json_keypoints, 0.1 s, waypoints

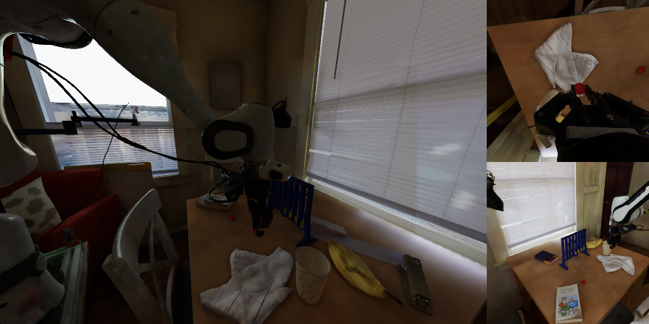R 485 -283 159, 1 -2 -100, 48 88 -2, 30. Camera 196 -511 453, 69 69 -24, 71 -71 0
{"arm": {"points": [484.3, -280.1, 279.0, 473.2, -305.0, 159.4, 497.2, -260.8, 158.6]}}

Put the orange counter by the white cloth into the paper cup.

{"arm": {"points": [509.4, -347.9, 286.0, 504.4, -356.3, 166.0, 513.7, -338.4, 166.1]}}
